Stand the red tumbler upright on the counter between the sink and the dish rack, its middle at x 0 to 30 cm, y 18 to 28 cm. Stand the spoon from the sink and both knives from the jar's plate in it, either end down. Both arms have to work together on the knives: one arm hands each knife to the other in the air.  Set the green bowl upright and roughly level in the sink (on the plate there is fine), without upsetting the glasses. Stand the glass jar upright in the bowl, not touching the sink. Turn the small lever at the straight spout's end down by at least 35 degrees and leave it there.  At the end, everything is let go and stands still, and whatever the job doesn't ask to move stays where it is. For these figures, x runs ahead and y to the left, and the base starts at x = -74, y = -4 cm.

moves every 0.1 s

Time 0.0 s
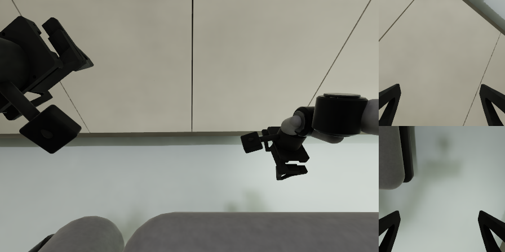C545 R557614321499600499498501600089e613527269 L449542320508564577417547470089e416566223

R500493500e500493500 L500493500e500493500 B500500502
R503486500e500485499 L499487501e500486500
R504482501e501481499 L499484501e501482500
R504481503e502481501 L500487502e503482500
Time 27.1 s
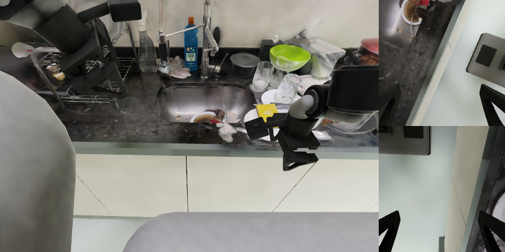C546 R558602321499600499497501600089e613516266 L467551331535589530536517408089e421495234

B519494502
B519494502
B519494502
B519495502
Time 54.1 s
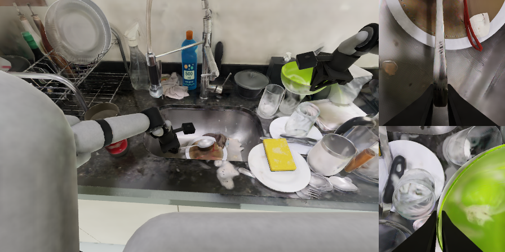C545 R596587376487597521505480598005e611521277 L484655367526596509530501405015e439559298

R500489501 L495489502
R501495500 L497498499
R501496499 L497498499
R501496499 L497498499
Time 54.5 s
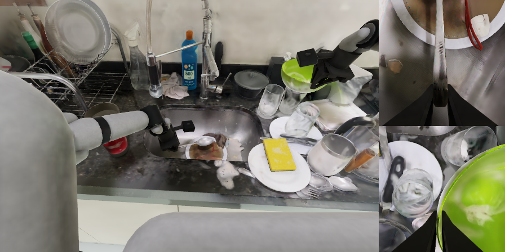C545 R596586376487597521505479598005e611520277 L483654367526596509530501405015e438558298

R501496499 L497498499
R501496500 L498497501
R500496501 L499497502
R500497500 L500498501
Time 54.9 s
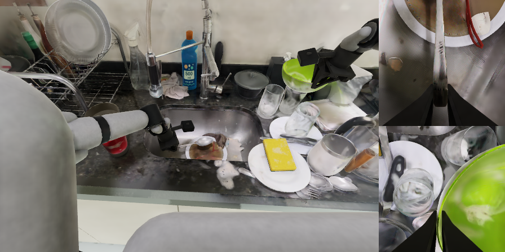C545 R596585376487597521506479598005e611520276 L483654368525596509531501405015e438557298

R500498500
R500498500
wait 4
R492498494 L499484497502503504490
R484497487 L498470495504506508490
R480497485 L498461498505508509490
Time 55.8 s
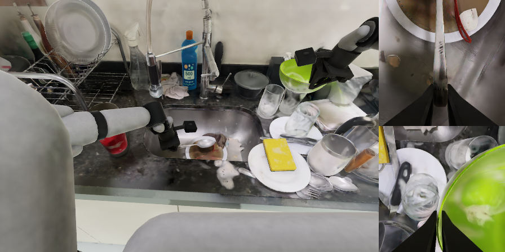C545 R591584373487597521506480598005e611518274 L483647365519598509525505403015e436552298

R482498485 L495460501506507510490
R483498484 L494462498505507511490
R483497485 L497463497505508510490
R483496486 L496462499506508510490
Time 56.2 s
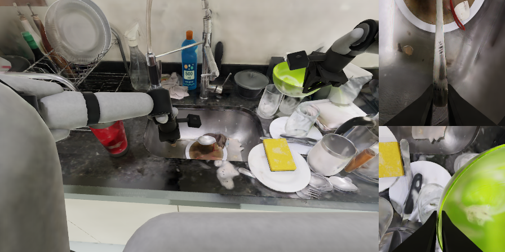C545 R584583367487597521506480598005e612515271 L482633363507599514513513402015e434540298

R482497485 L495461498505508510490
R481498485 L496463497505508509490
R482499485 L496461498505508510490
R482499485 L495461497505508511490
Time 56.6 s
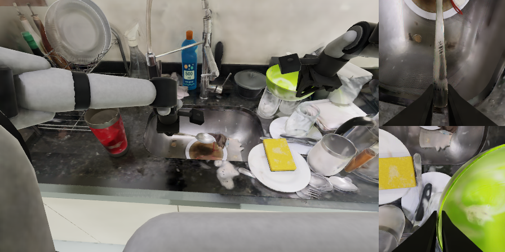C545 R576582360487597521506480598005e612513268 L481619360495598520500520402015e434529296

R482500487 L496463498505508509490
R482502488 L496462499505508509490
R482504488 L493462498505508511490
R482506489 L495463499506508510490
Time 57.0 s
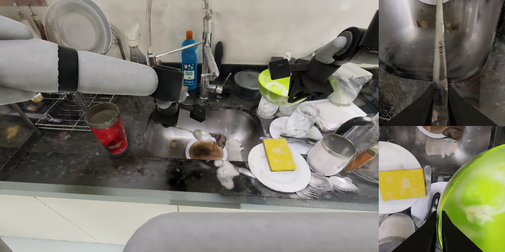C545 R568583355487597521506480598005e612512267 L479606358484595527486524404015e435517293

R482508491 L495462499506508510490
R480510491 L492462497505508510490
R480511491 L493464498505507510490
R478514493 L494462499506508510490
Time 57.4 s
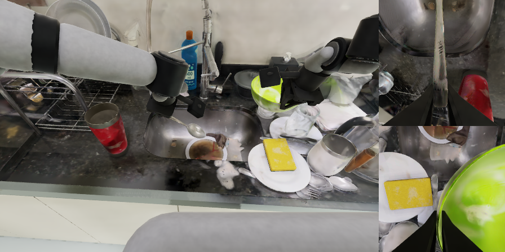C545 R562586352488597522507479597005e611513269 L476592356473590535473528408015e437505288

R479518494 L495462497505510510490
R479518493 L496465498504509509490
R479520493 L495464499505508509490
R479522494 L495463496505509510490
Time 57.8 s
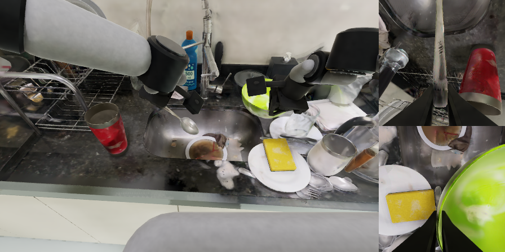C545 R556590350488597523507478597005e610515272 L474581355467584542460528413015e438496281

R479521494 L495465496504509510490
R479521495 L495464498505509510490
R479521497 L494463496505509510490
R480521497 L495465496504508509490
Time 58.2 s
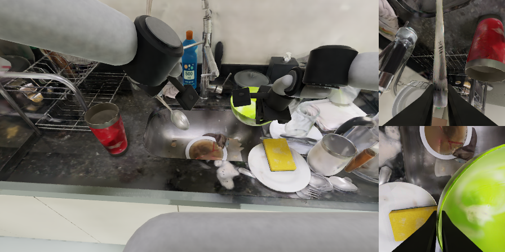C545 R547598349487597522507478597005e608522279 L471566353460575552445526421015e439487269

R479521497 L495464497505508510490
R481521500 L494464496505509511490
R481520501 L494466496504509510490
R480522502 L489465498505509510490
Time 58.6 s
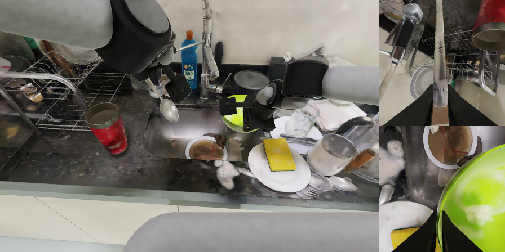C545 R540605349487597522507479598005e605528285 L468553352457566562433523429015e439483257

R478523505 L484466498505509512490
R481520503 L486473499504507510490
R480520503 L482476502504508510490
R479521507 L473478504504509511490
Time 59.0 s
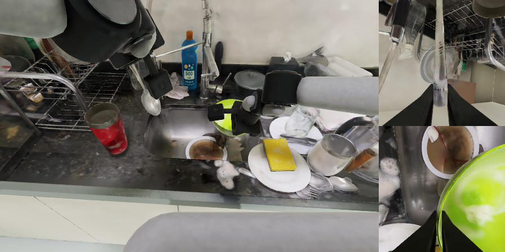C545 R534612351487597522507479597005e600535291 L461543351456556570422514439015e437483246

R481518506 L474481504504507508490e486510478
R480517505 L474483506505506507490e485512482
R482519507 L469490507504507508490
R480521508 L466492508503507509490
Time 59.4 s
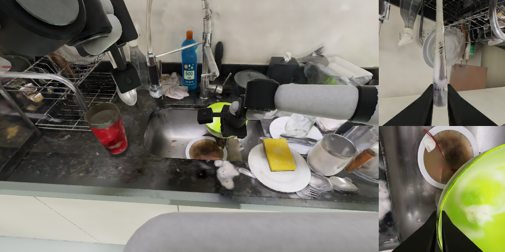C545 R527619355487597522507479598005e594541296 L450538354457546578415509448015e432487238

R477523506 L462495507503506510490
R477524507 L466490509505508510490e485515488
R479522505 L469494507503507508490e484516490
R480523504 L477518504500503503490
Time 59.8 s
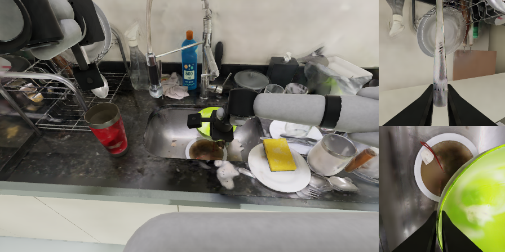C545 R520626358487597522507479598005e588548300 L438534357459536584410501456015e428491233

R481525505 L488535502499501502490
R485521502 L495530501
R487520500 L501534500e489509513
R488521502 L504534502e488511516
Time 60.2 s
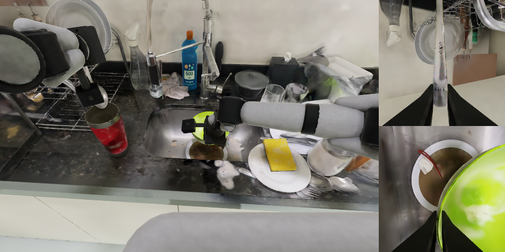C545 R516634360488597521508479598005e582553302 L435544358459535584410499457015e426494237

R489521502 L499537499
R489522499 L496541497
R490524500 L500539499
R491523499 L502536500e491511520
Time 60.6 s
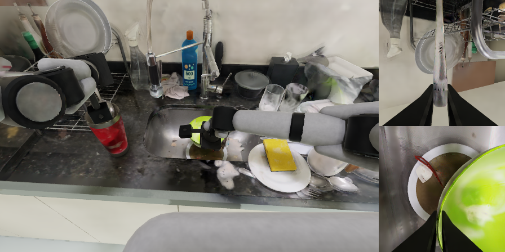C545 R513643361488597522508479597005e578559303 L435559358459535584410500457015e423497245

R493521498 L500537499e490515520
R493518498 L498537499
R494517498 L499536498
R495511498 L501522499
